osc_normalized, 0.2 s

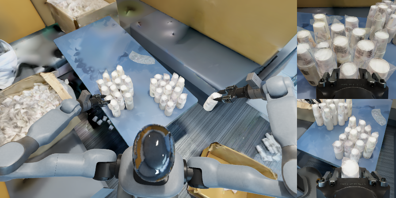R 393 -323 341, 24 55 -80, 91 -41 0, 40. L 438 306 137, 58 -45 -67, -61 -79 0, 47. Camera -92 12 1170, 47 3 -88, 8 -100 1

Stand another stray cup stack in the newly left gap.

[0.000, 0.000, 0.000, 0.000, 0.000, 0.000, 0.53, 0.003, 0.001, -0.002, 0.010, 0.000, 0.001, 0.52]
